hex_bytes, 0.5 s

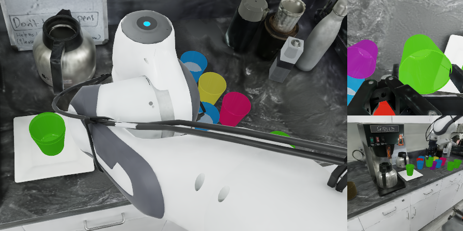R 11 685 403, -2 99 11, -93 2 -38, 73. Camera 854, 13 83 54, 99 -15 0

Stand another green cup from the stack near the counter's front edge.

9EA4EE8B17F97FB7FA9E7
